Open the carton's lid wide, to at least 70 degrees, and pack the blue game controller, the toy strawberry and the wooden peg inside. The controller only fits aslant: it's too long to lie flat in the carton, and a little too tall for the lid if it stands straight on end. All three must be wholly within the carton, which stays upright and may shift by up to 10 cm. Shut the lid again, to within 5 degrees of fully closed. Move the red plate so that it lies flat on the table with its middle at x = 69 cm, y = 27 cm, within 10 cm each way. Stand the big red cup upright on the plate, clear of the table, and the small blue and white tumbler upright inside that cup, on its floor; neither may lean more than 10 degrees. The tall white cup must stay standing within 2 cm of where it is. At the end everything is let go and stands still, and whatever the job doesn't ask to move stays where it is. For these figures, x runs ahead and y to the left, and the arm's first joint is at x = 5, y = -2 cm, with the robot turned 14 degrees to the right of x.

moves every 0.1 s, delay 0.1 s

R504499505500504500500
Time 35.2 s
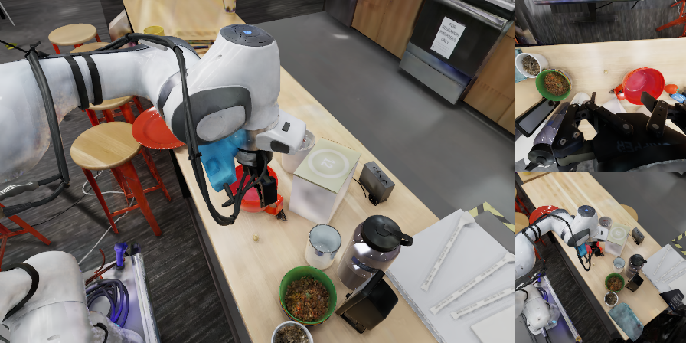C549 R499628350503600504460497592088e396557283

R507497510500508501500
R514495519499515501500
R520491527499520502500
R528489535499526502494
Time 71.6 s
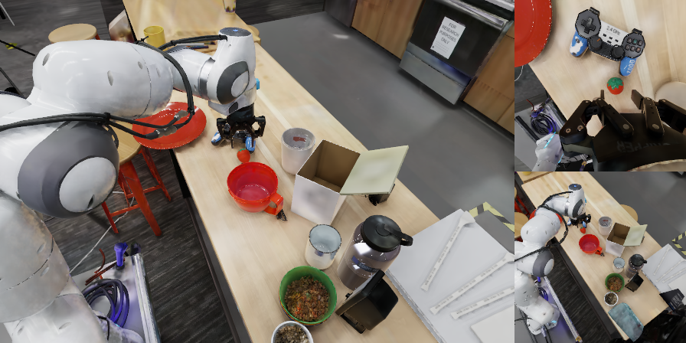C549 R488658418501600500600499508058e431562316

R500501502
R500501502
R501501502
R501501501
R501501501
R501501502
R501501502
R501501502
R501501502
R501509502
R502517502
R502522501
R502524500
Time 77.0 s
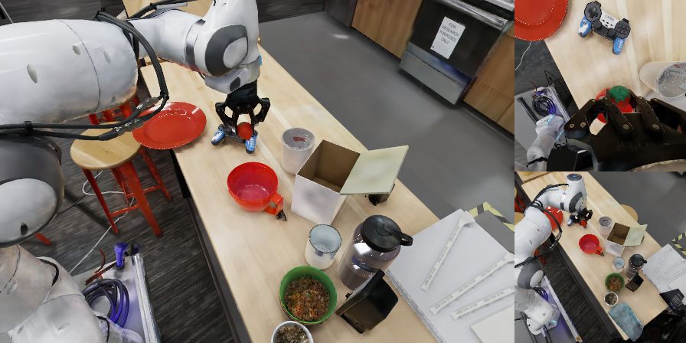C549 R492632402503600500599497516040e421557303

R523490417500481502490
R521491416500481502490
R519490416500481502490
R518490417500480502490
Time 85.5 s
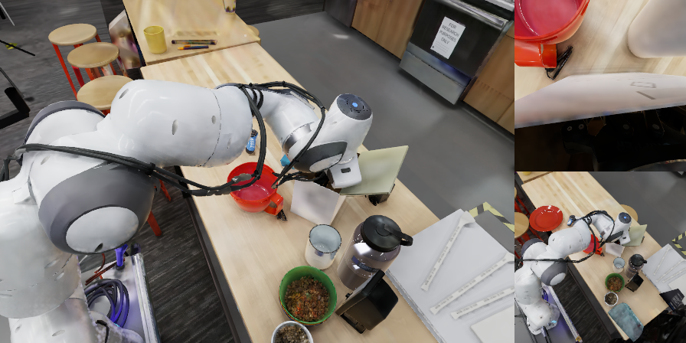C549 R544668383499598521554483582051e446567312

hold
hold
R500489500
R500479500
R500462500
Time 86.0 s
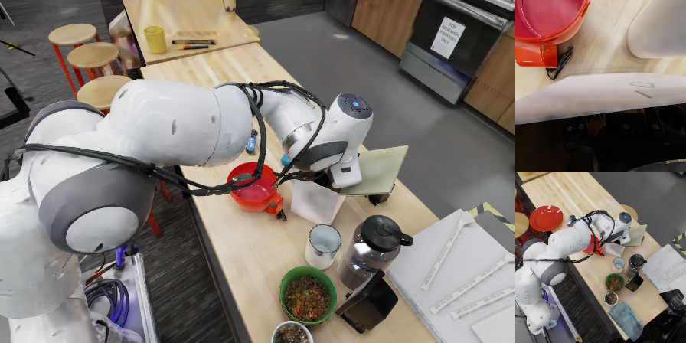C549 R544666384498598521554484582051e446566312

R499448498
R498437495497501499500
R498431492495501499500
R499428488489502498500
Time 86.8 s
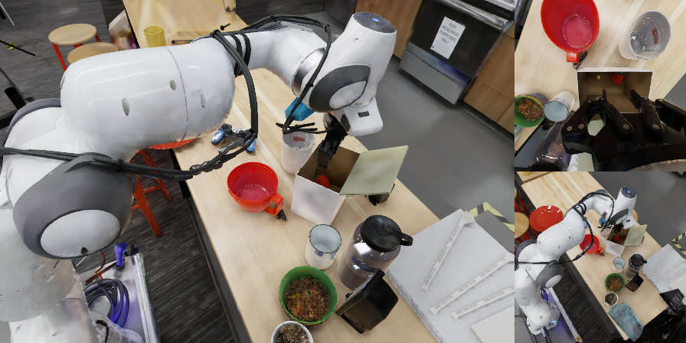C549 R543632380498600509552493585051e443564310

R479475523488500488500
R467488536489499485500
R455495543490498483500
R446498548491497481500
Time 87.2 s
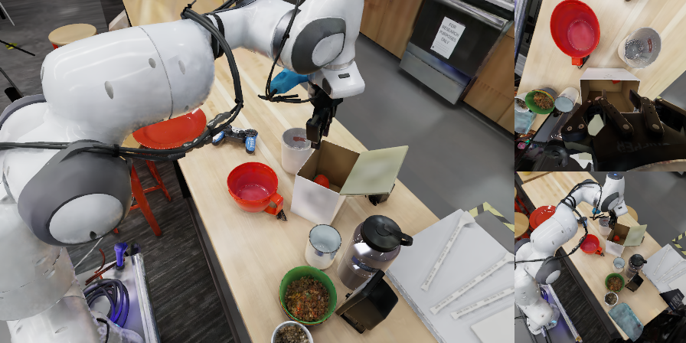C549 R534623390509599495549500587051e439564313

R441500550491497480500
R439501550492496479507
R440501550493496478507
R442502550493496478509
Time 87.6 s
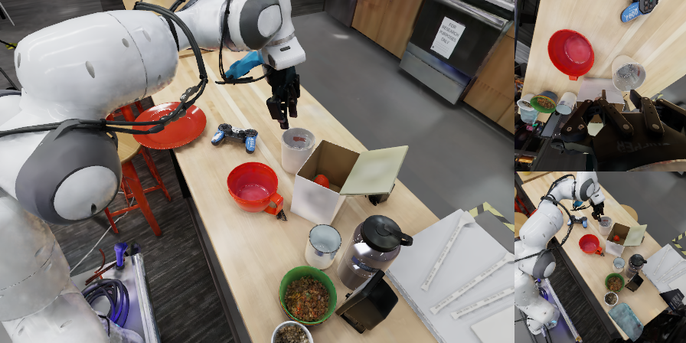C549 R518623405524596487545501589056e433563316

R443503550493495478500
R444508551492495478507
R446515552491495478505
R450528552491495478509
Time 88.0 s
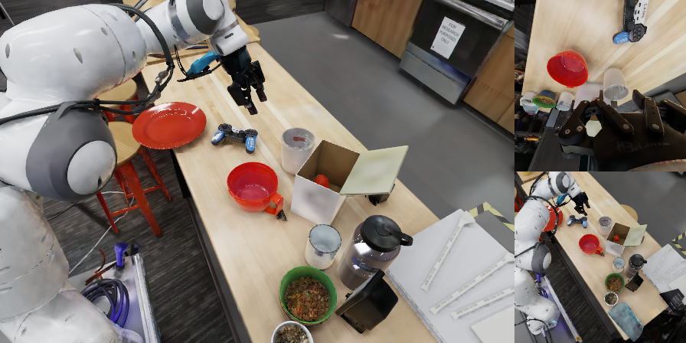C549 R499624420545587481539500592064e427564322

R454538553492495479500
R463550549494496482509
R469558544496497484505
R480557535497498487507
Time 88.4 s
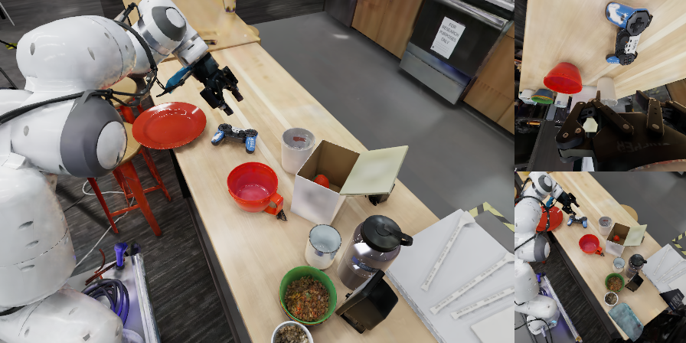C549 R484636434561576476534502594074e424569332

R486553527498498489500
R492538520500498492500
R495526516501498493500
R497511514502498495500
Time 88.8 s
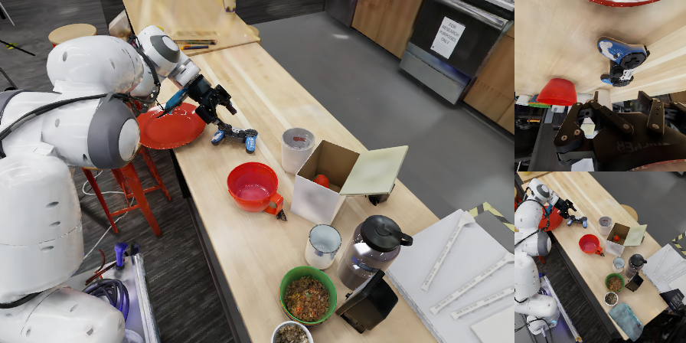C549 R480653439567569473534503594080e424576342

R497502512503498496500
R497498511503498497500
R497497510503498497500
R496498510503497497500
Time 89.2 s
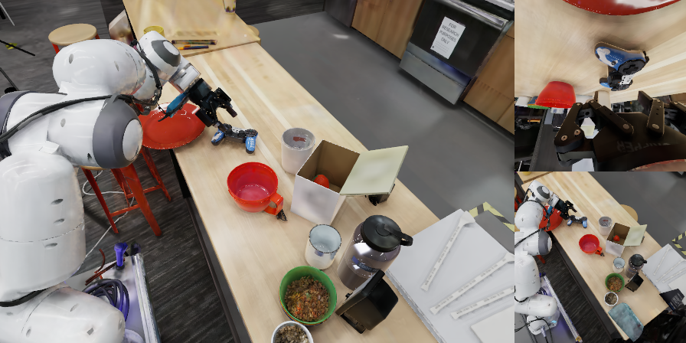C549 R480655440568568473534503594080e424578343

R496499509502497497500
R496499508502498498500
R498500505
R500501503
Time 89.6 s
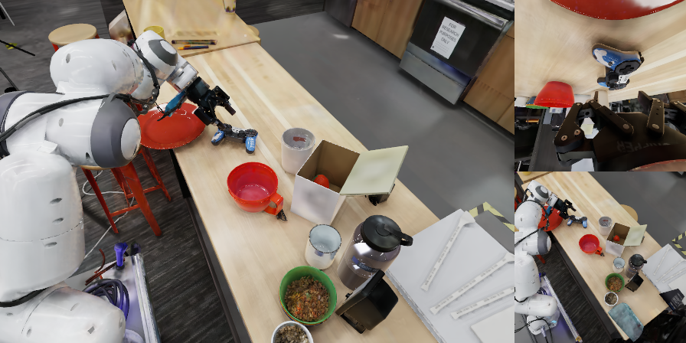C549 R479654442570567475533501594080e423578343

R502501501
R502501500
hold
hold
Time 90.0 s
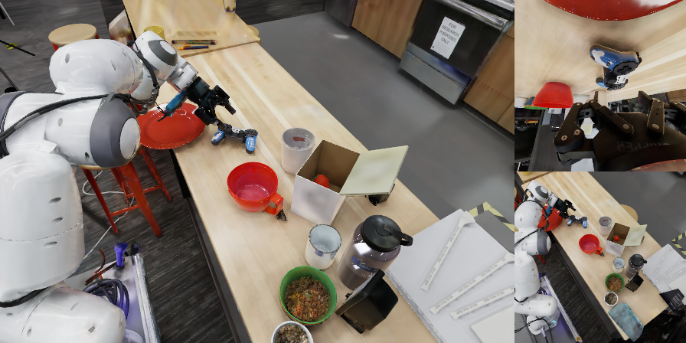C549 R479654442570567476532500595080e423578344

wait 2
R504509498
R509518496
R509517496
R511520494
R511519494
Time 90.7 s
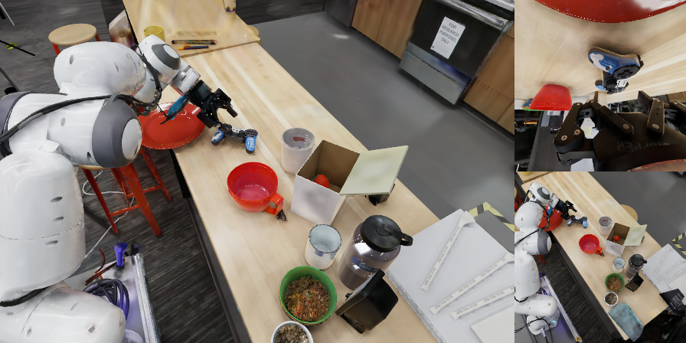C549 R481658442570567476532500595080e424579344

R511518494
R510515494
R508513494
R507511494
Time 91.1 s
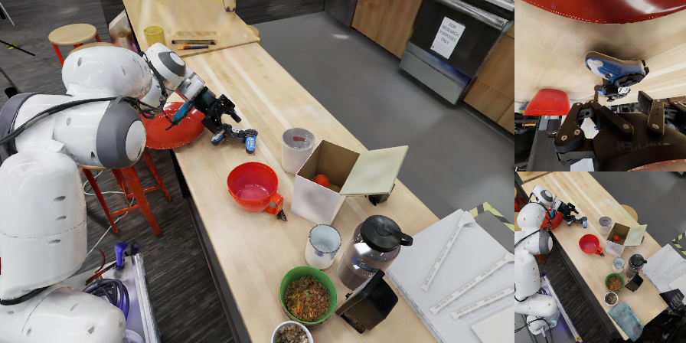C549 R484663442570567476532500595080e425580345

R506510494
R506509494
R506509494500501500500
R506509495
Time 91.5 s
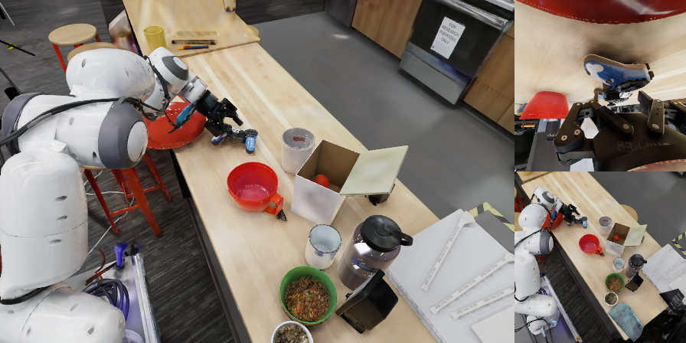C549 R485666441570567476532500595080e426580346

R504507496
R503504496
R502502497
R502501497
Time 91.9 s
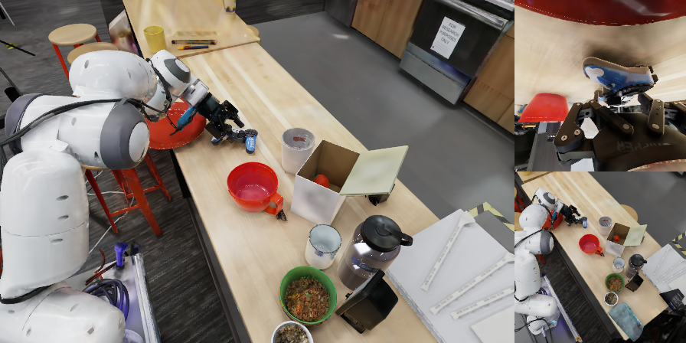C549 R486667441570566475533500594080e426581346

R502501497
R502501497
R502501497501500501460
R501501497500500500460
R499500497500500500460
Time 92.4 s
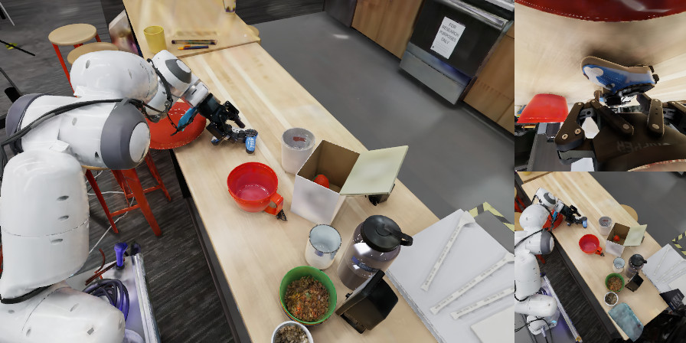C549 R487668440570567475533500594067e426581346

R498499498500500500460
R497498499500500500460
R497498499500500500460
R498498498500500500460
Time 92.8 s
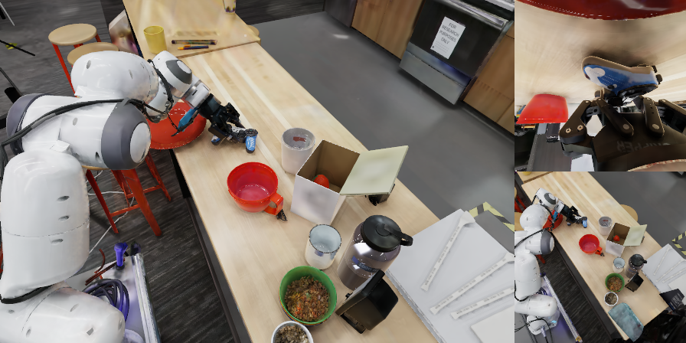C549 R487668440570567475533500594058e427581346

R498498498
R499498498
R500498498
R501498499
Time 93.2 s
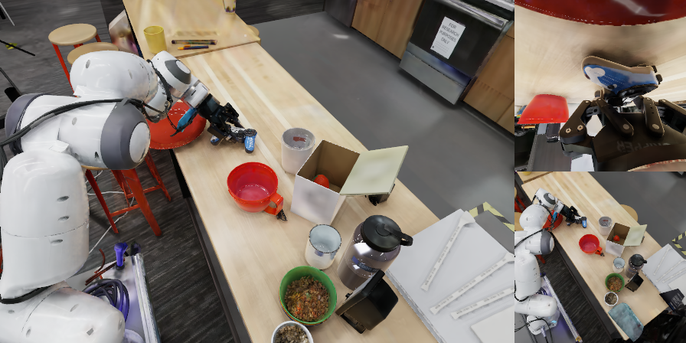C549 R486668440570567475533500594058e426580346

R501498499
R501498499
R501498499
hold
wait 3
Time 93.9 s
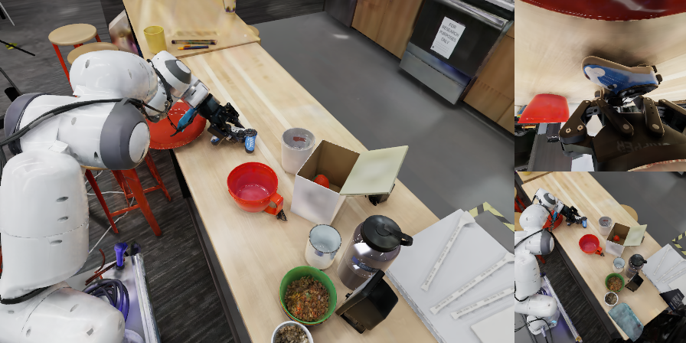C549 R487668440570567475533500594058e426580345

R500489500
R500478500
R501457499500500502490
R501441497500500503490
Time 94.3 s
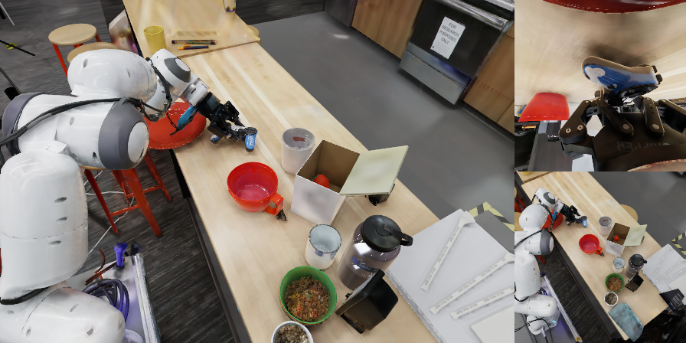C549 R487665440571566476533499594058e426579344

R505426492503502512490
R509419488506504521490
R515417484509506527490
R519418481510506529490
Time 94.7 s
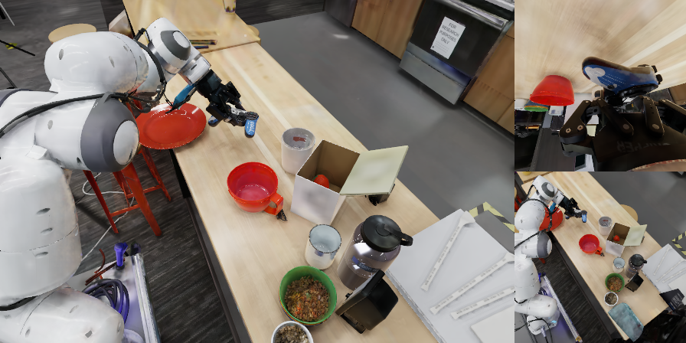C549 R488644437562575477537497593058e426573337

R526429476511505529490
R530440472511504529490
R538456464510503526490
R546467458509502523490
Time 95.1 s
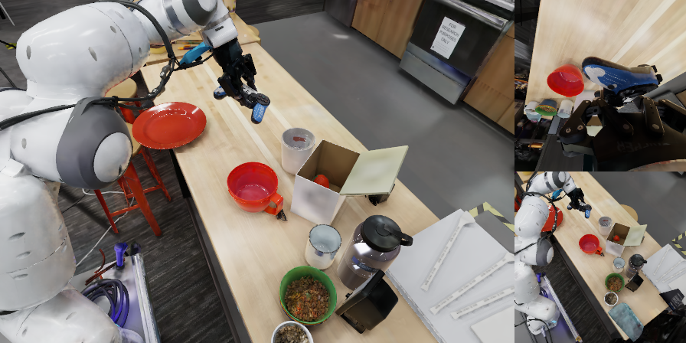C549 R496621427536592484545497589058e430567326

R552480452508502519490
R554487449508501517490
R554493447507501516490
R554497446507501515490
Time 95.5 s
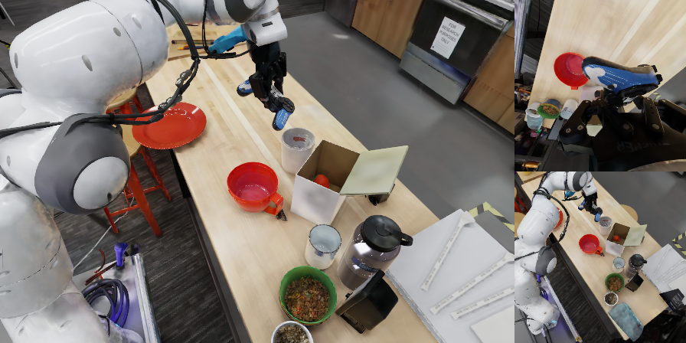C549 R513614410518598492550498587058e434564318

R553498446507501515490
R553498447508501514490
R549496453507500513490
R547496460507499512490
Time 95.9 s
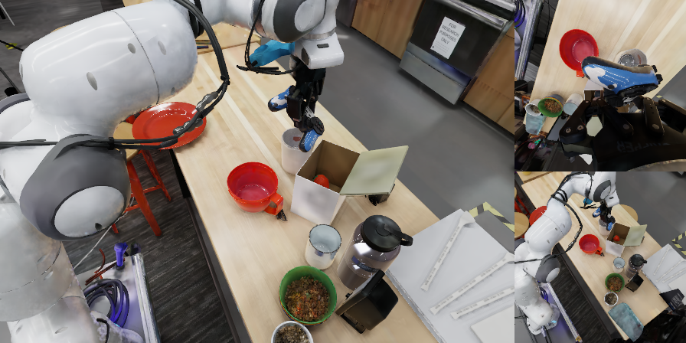C549 R531613388502600500554499584058e440564312

R538500475506499510490
R532505487505498508490
R522512498504498507490
R515517505504497506490
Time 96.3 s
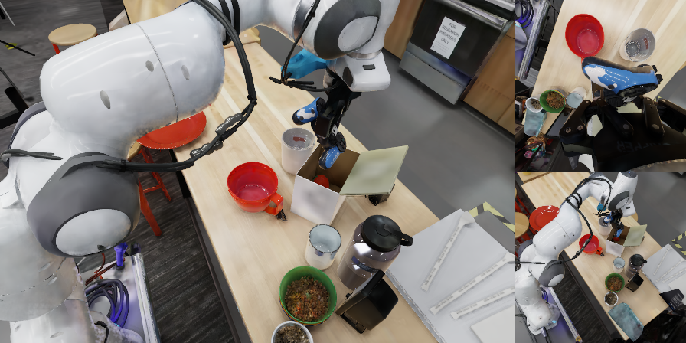C549 R540613378495600504556499583058e445565310

R509513509503497505490
R508508509502498503490
R507503508502498502490
R507500508502498501490
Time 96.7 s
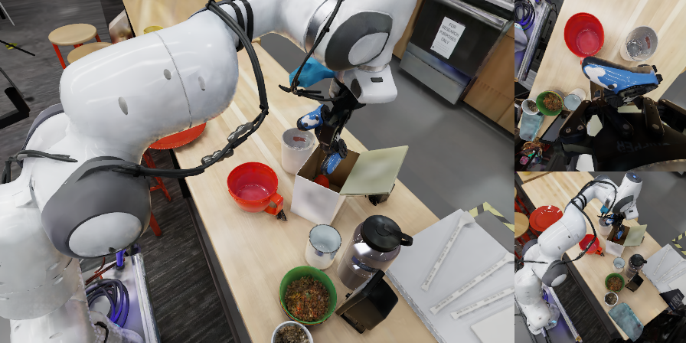C549 R541617378491599506555500583058e447567311

R507499507
R507500507
R507500506
R506499504
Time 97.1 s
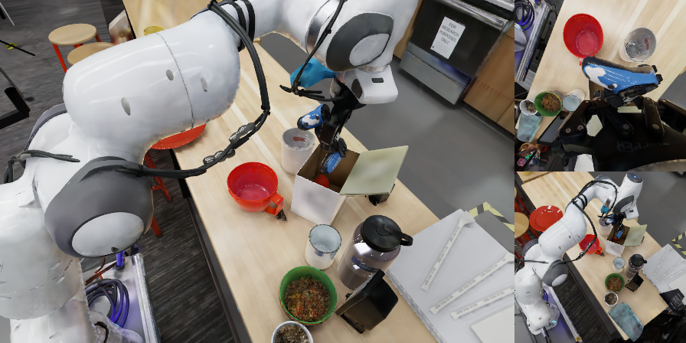C549 R542617379490599507554499584058e448568311

R504498503
R502497502
R500497501
R499498500
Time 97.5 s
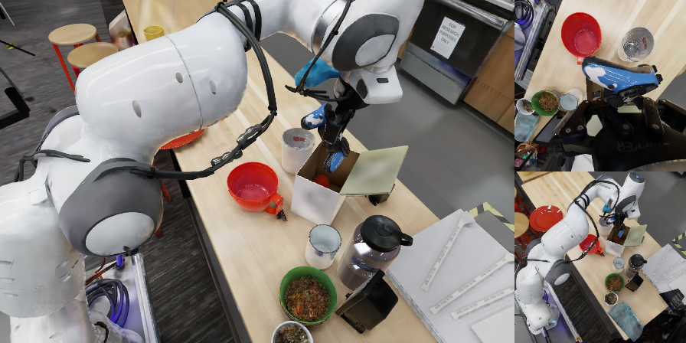C549 R543617380490599508554499584058e450569312

hold
R498501500
R498501500
R498501499
R499501499
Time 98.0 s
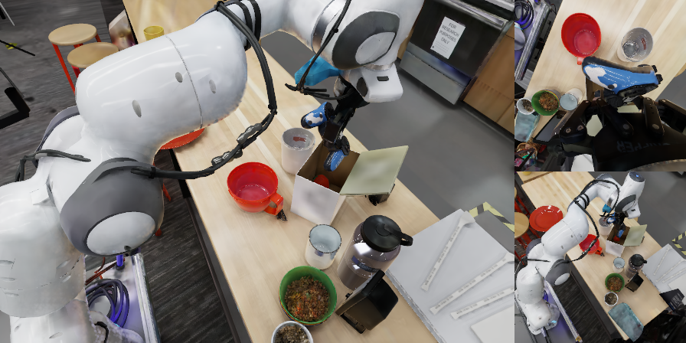C549 R543617380490599508554499584058e450569313

R499501499
R499501499
R499501499
R499501499
R499501499
R499501499
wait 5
R500509499501500501490
R500519499502500503490
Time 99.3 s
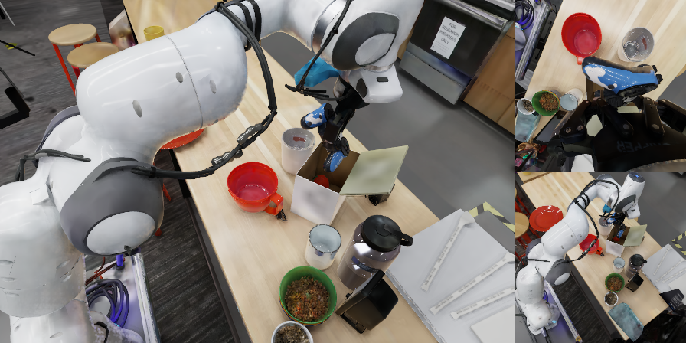C549 R543617380490599507554499584058e450569313

R502532499504500505490
R504541499506500507490
R506545498507500508490
R508545498507500508490
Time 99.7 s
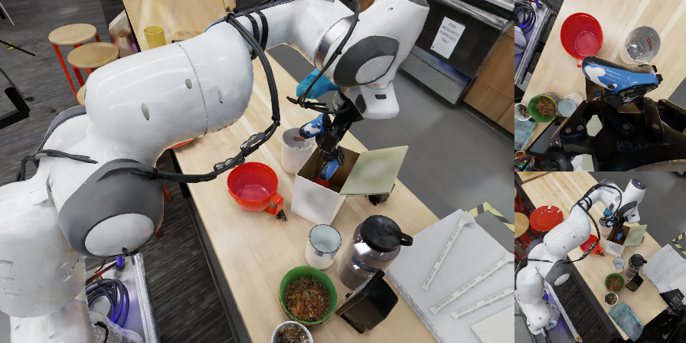C549 R542626379484598509554501584058e451569312

R510542498506499506490
R510538500505499504490
R511534500504499502490
R511532501504500502490
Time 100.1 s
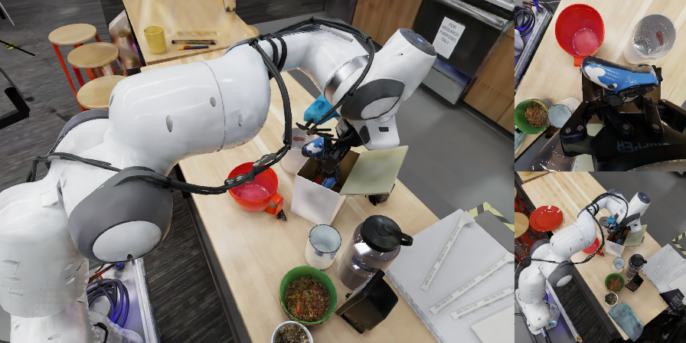C549 R543639377477596513554501584058e454571312

R510529500504500501490
R510526500503500501490
R509524500
R509522501
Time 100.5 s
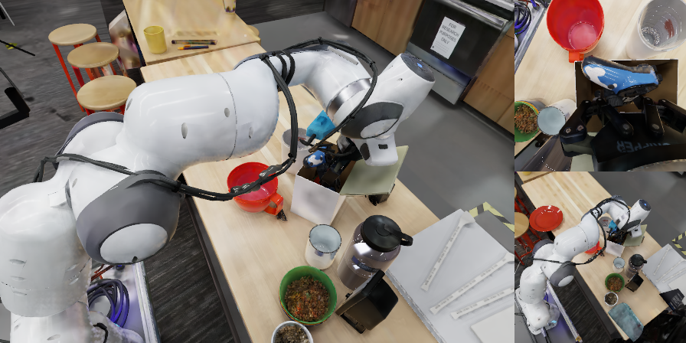C549 R545647376476596514554501584058e455572312

R508520502
R507519503
R507517503
R506516503
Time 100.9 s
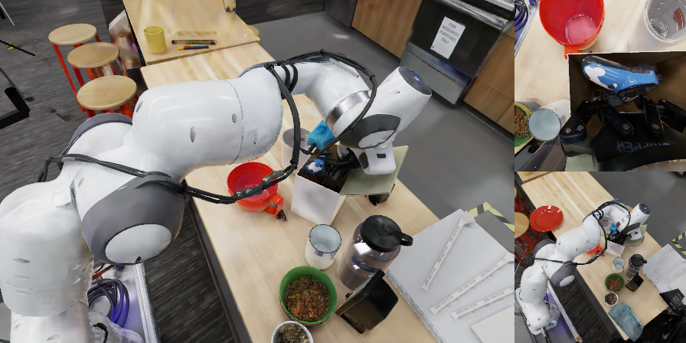C549 R545653376476596514554501584058e456573312

R506511503
R506507503
R506504504
R506503504
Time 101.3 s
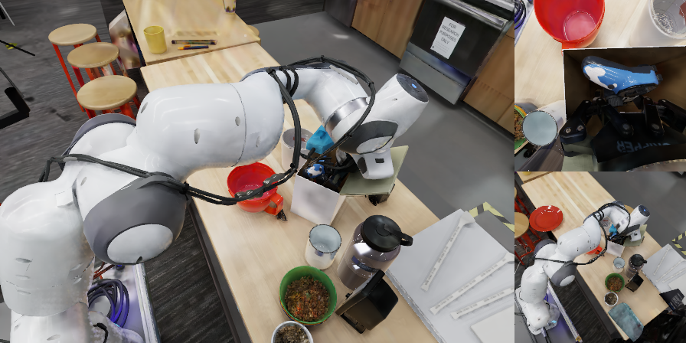C549 R545655376475596514554502584058e456573312

R506503504
R505503503
R504502502
R502501502
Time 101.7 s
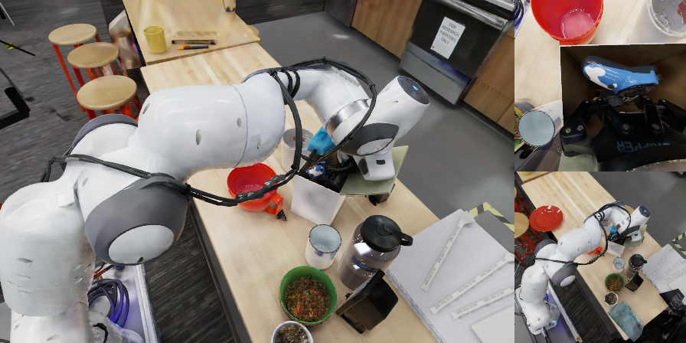C549 R546656376476596516554500584058e457573312

R501499503
R501498502
R501498502
R501498501
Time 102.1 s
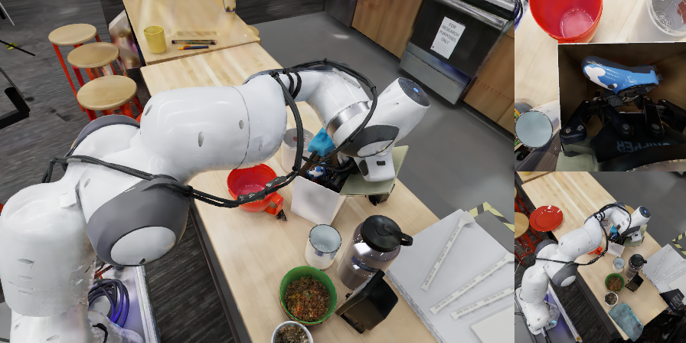C549 R546656377476596516554499584058e457573312

hold
hold
hold
hold
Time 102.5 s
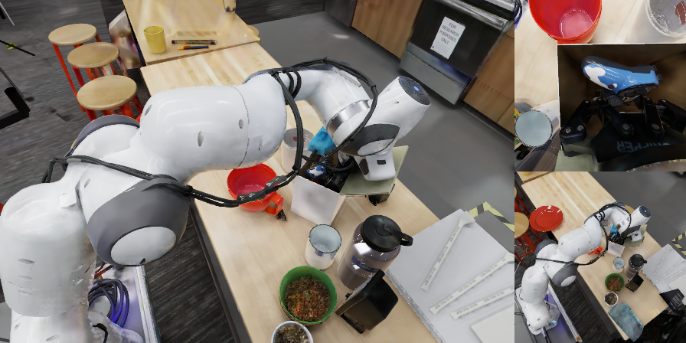C549 R547655377476596517554499584058e457573312

R500501499500500500514
R500500499500500500512
R500500500500500500512
R499500500500500500506
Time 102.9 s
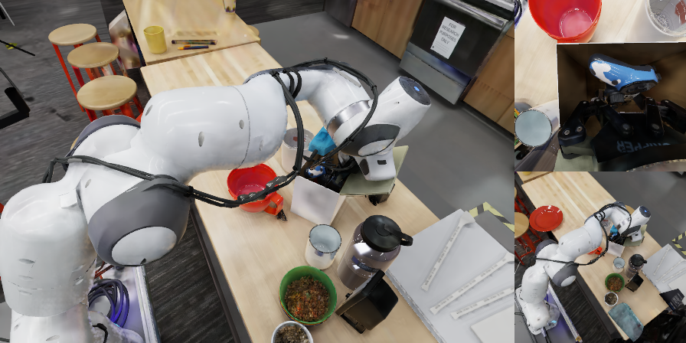C549 R547655377476596517554499584067e457573312

R498501499
R498502499
R498502499
R498502499
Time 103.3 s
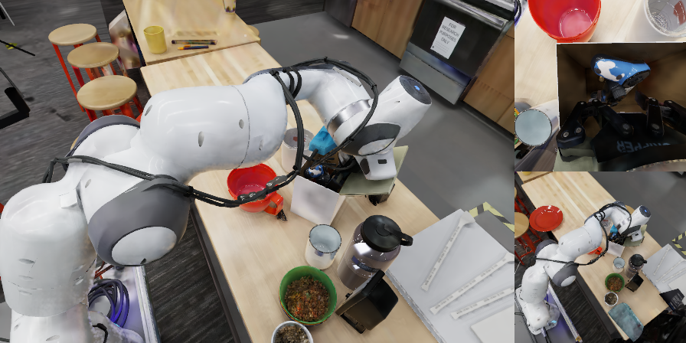C549 R547655377476596517554499584070e457573312

R498502499
R498502499
R498501499
R498501499
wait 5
R501489499
R503480497
R505468496
R507459495499500499500
R509448494495500493500
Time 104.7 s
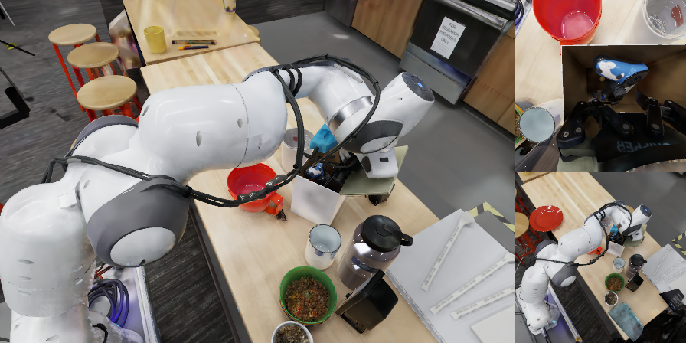C549 R547652376476596517554499584070e457573312

R510441493491500487500
R514433486487501483500
R515426481485502480500
R519428473485502481500
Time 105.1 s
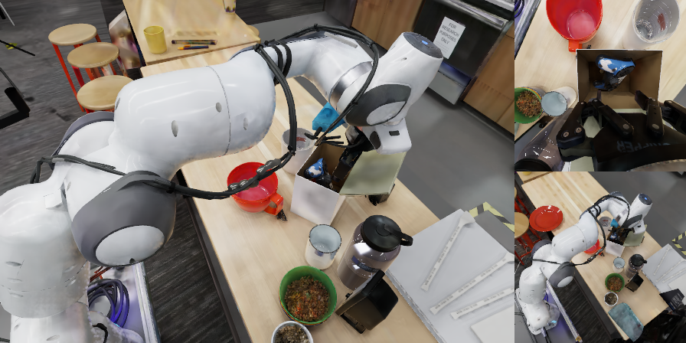C549 R551635374488599511552497585070e454571311

R523434467486503483500
R530450461489503486480
R536464458490503488480
R543480454492502490460
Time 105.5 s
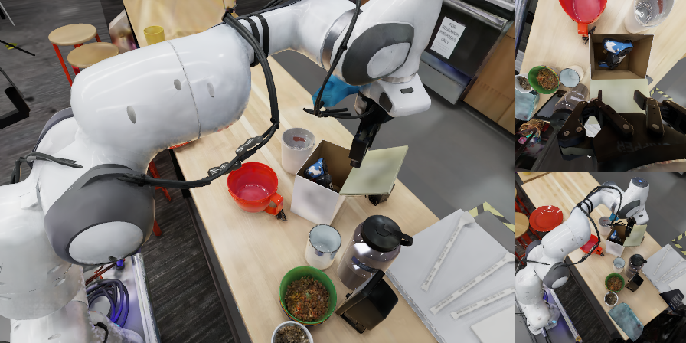C549 R557616364505600500553497585062e450568309

R548490452492501492467
R548497456493500493465
R547501463494499493474
R538509476498499497475
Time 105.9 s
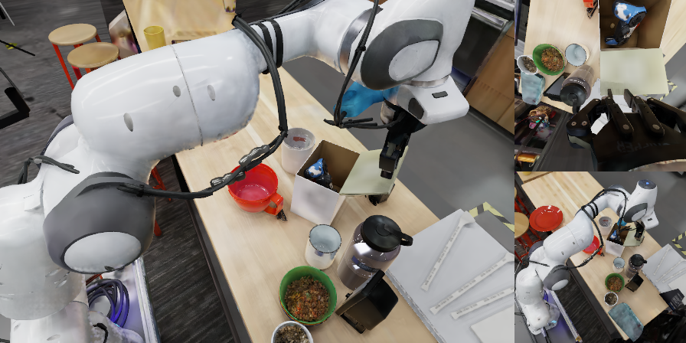C549 R568613350512599494555499584026e452569308

R529514486500498501484
R521522495504498506489
R515528501506498509500
R510527502506499509500
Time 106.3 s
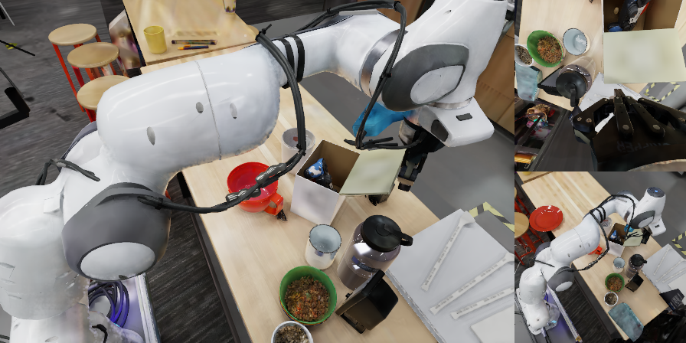C549 R574618344509599495554499584003e457571307

R508522503505499508500
R507512504503499505500
R505503504502498503500
R505498504
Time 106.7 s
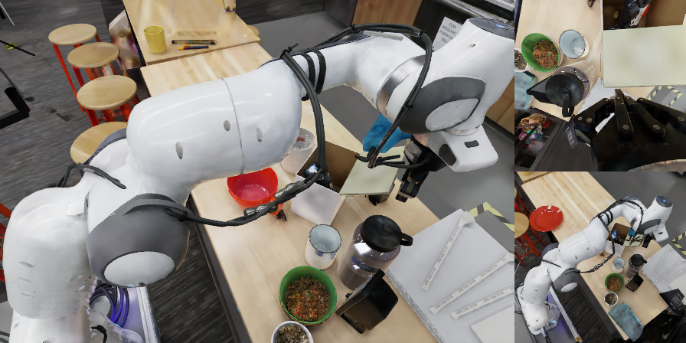C549 R575626344501600500555499584002e461575307

R504496504
R504496503
R504497502
R505499502
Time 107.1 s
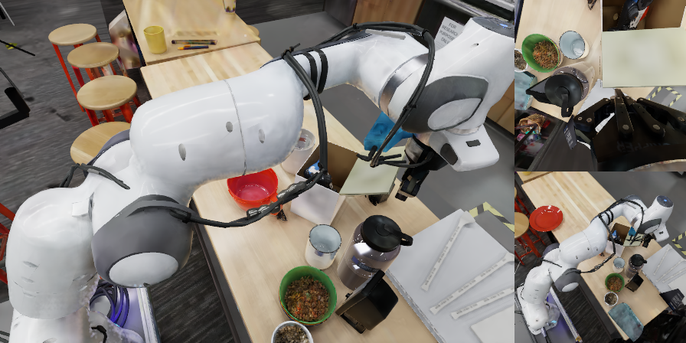C549 R575625345500600501554499584002e463576308

R504500501
R503500501
hold
hold
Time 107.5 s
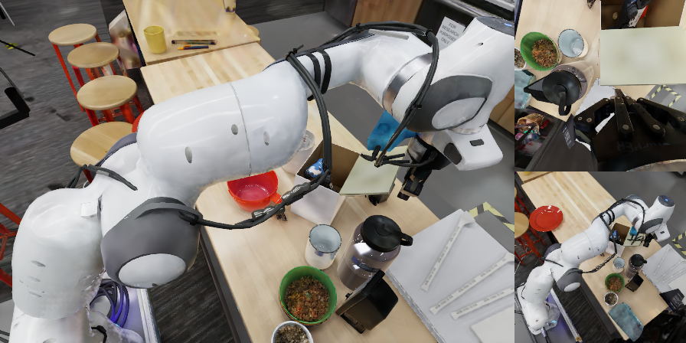C549 R576625345500600501553499585002e464577308

hold
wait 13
R495500502
R491500504
R487500506
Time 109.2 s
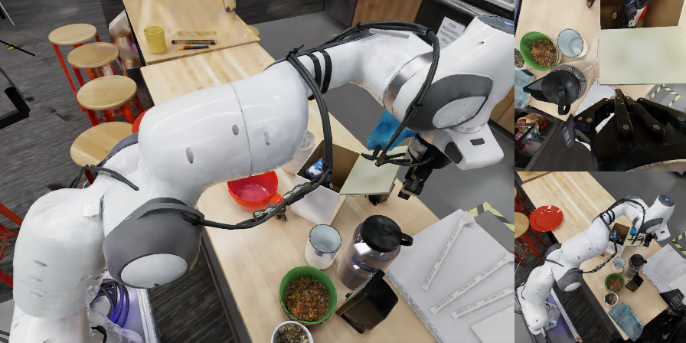C549 R576625345500600501553499585002e464577308

R485499508
R483493510
R483487511
R481482514499502498498
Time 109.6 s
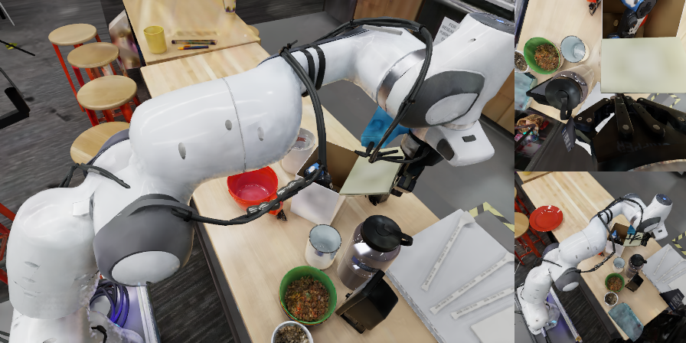C549 R572624347499600501552500586002e462575308

R479478516499503498498
R472476521499503499498
R467474524498503499498
R463478527498503499498
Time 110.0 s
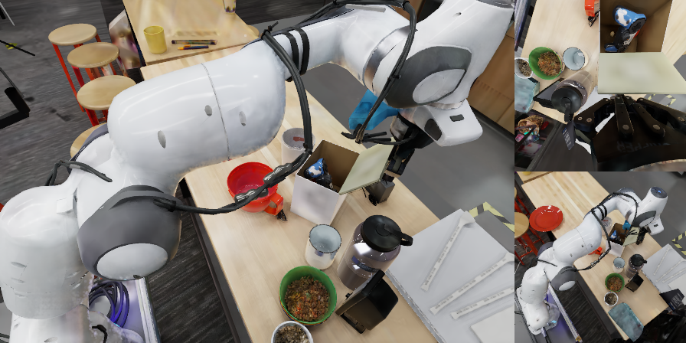C549 R566618353500600502551498586002e458572308

R461483528498503499498
R465489524497503499498
R465499522497503499498
R465507522497503499498
